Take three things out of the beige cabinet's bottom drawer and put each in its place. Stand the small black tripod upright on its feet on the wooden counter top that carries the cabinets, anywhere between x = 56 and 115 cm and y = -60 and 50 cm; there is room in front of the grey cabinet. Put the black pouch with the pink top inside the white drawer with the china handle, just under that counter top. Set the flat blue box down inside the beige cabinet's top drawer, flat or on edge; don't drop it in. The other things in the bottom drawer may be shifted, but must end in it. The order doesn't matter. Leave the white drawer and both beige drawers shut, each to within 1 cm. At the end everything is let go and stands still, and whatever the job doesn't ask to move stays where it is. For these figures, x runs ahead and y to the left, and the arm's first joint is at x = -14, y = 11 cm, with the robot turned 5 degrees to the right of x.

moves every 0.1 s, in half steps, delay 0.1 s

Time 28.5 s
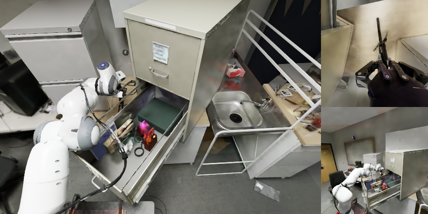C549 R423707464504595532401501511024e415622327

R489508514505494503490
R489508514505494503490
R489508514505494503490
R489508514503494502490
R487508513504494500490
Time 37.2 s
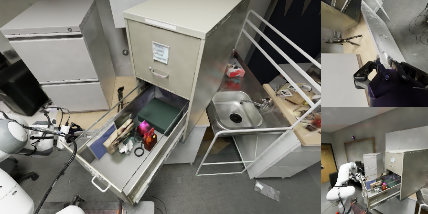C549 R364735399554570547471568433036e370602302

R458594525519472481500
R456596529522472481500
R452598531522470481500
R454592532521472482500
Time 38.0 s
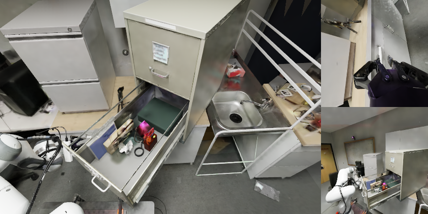C549 R359759399551553568500579439036e354625301

R502548568509494496500
R500542564507496500500
R500538557
R497536553
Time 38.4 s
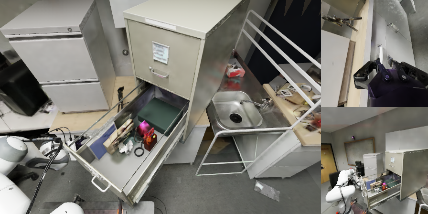C549 R362764405551548571504581442036e353633303

R498536548
R494532539
R494532536
R493530533
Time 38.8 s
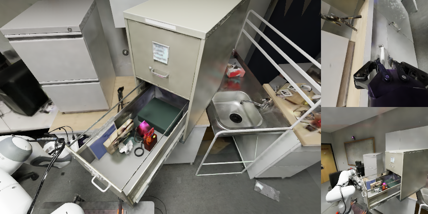C549 R364766409551548571504582442036e355636305

R493530533
R495530535
R495530535
R491528530
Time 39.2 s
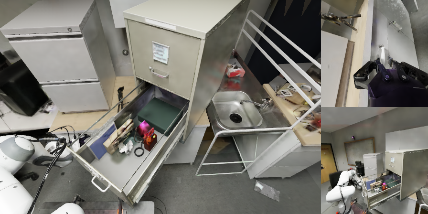C549 R365768411551548572504582443036e355638306

R488526526
R486524522
R485522519
R485520519
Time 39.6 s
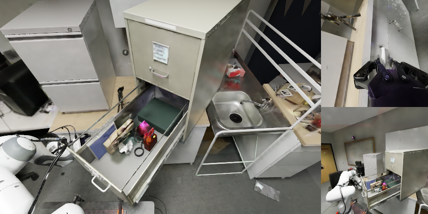C549 R365769412551548572504582443036e356640307

R488518519
R490514515
R492508509
R493502503
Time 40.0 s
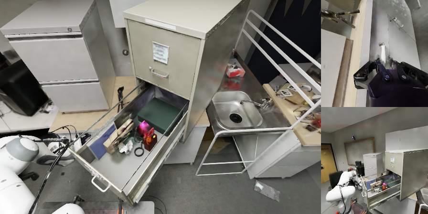C549 R364771414550548573504582443036e356642308

R494498498
R498496496
R500496496
R503496495
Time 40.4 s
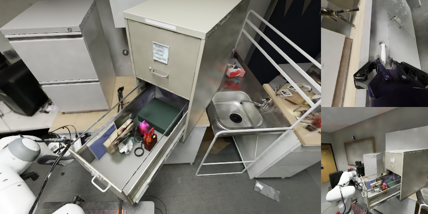C549 R363772415549548573504582443036e357643308

R505494496
R505494496
R505494496
R503494495
R503494495
R503494495
R503494495
R503496495
R502496497
R502498497
R501498498
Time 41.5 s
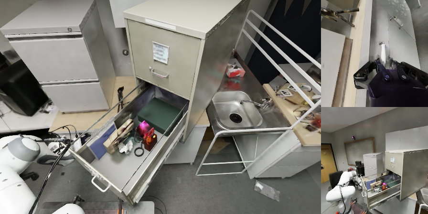C549 R364771414549548572504582443036e357642308

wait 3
R501500503
R501502503
R501502503
R501502503
R501502503500500500464
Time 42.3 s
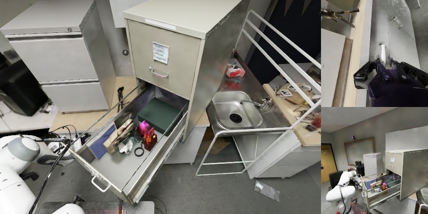C549 R364771414549548572504582443036e357642308

R501502503500500500464
R501502503500500500467
R501502503500500500476
R501502503500500500485
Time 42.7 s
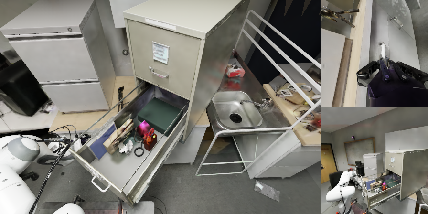C549 R364771414549548572504582443014e357642308

R500500504500500500488
R500500504500500500488
R500500504500500500488
R500502504
R500502504
R500500504
R500502504
R500502488
R501502472
R503500450
R504500427
R505500399
R506500374
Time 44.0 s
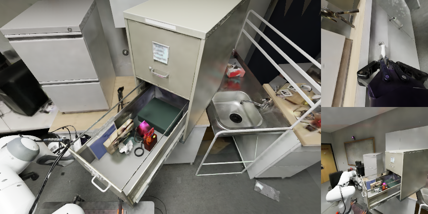C549 R364771412549548572504582443012e356641307

R506500371
R507500365
R508500361
R506500367
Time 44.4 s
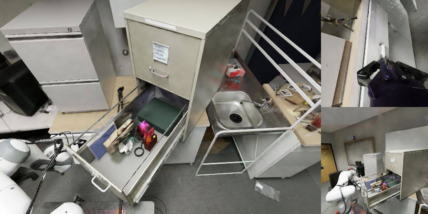C549 R364771401550547573505582443012e352637303

R507500362
R508500361
R506500367
R507500365
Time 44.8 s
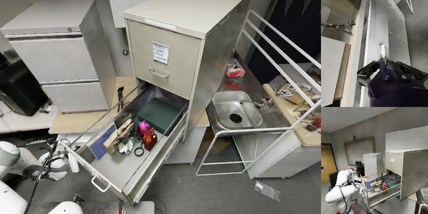C549 R365771387550547573505582444012e349633297

R506500367
R506500374
R506500397
R504500408
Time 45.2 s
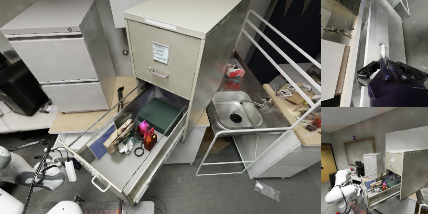C549 R366771374550547573505582444012e346629293

R505500418
R503500424
R504500427
R503500431
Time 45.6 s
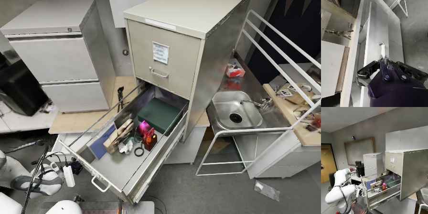C549 R366771367550547573505582443012e345627290

R503500436
R502500440
R503500443
R503500443
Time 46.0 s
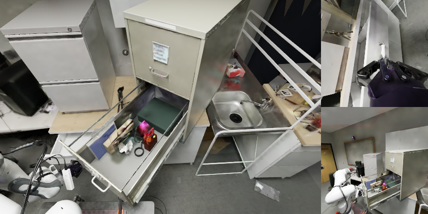C549 R366771363550547573505582443012e345626289

R503500447
R502500452
R502500456
R501500461
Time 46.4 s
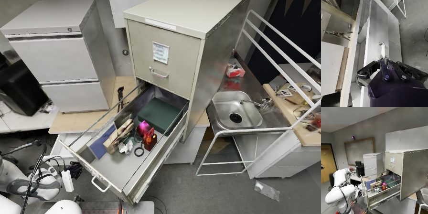C549 R367771360550547573505582443012e344626288

R503500466
R501500472
R501500477
R500500481
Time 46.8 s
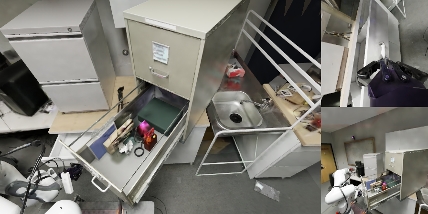C549 R367771358550547573505582443012e344625287

R501500487
R500500493
hold
hold
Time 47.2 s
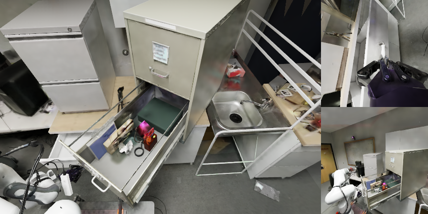C549 R367771355549548573505582443012e344625285

hold
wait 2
R500500504499502502525
R500500504499502502525
R500498504499500502525
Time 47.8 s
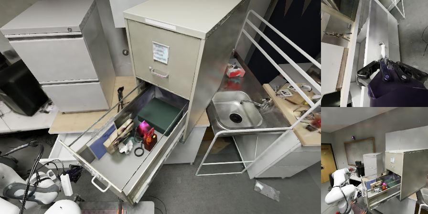C549 R366771355549549572504582442017e344624285

R504494509503500499516
R508494510504500498507
R508496510
R508496510
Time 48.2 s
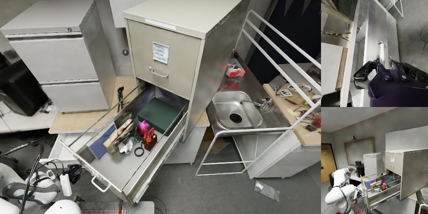C549 R366771355549550572503581442038e344624285

R508496510
R506498509
R504500505
hold
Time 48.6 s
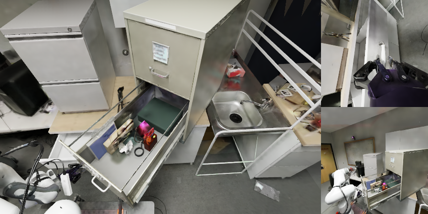C549 R367771356549549572503582442037e344624285

hold
R486484481500500500500
R471464463499502502500
R471420467494514513500
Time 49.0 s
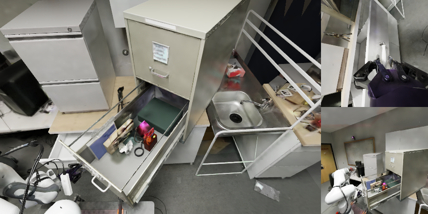C549 R367770355550548572504582443037e344622285

R475376480489524524500
R486354503485532531500
R498352518479536537500
R510378530474538541500
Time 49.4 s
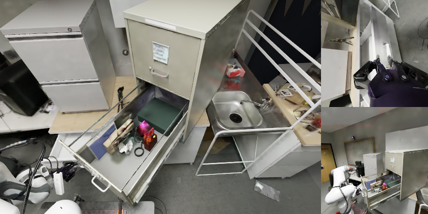C549 R362757355552553567490582443037e350610285

R516402538473536542500
R515422543475536543500
R510434544478534543500
R503438547478534543500
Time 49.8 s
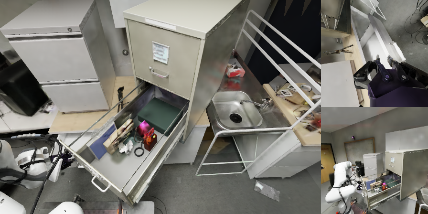C549 R365742363552569550462572441037e366594288

R498438548480532542500
R492436554480530542500
R486436560482530543500
R483434565484530544500
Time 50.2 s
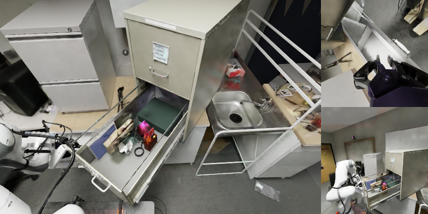C549 R369734370547582534438557446037e378587291

R483434568484530544500
R484434570487530544500
R485434573487530544500
R486434574488530542500
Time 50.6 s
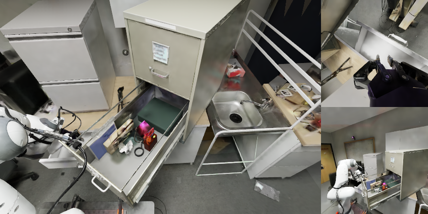C549 R369725378534592518419539456037e388584292

R488432575486530541500
R492430573487530539500
R496426571487530539500
R504418564488530537534
